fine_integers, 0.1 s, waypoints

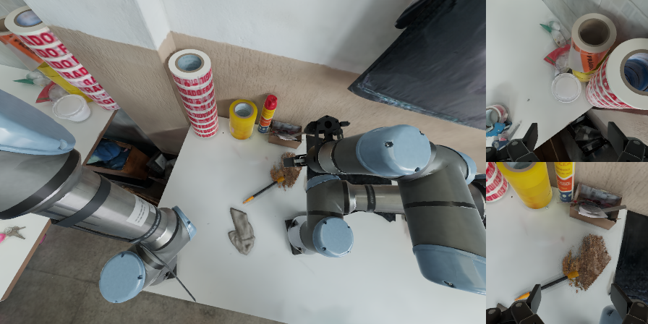R 249 -247 270, 34 0 -94, 0 -100 0, 87. L 644 643 470, 28 20 -94, 57 -82 0, 88. Camera 77 7 751, 37 -12 -92, -15 -99 7
24913,-24726,26958,30941,-32,5413,8737,64385,64342,47007,-28539,-8969,-5075,8760

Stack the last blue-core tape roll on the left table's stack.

done
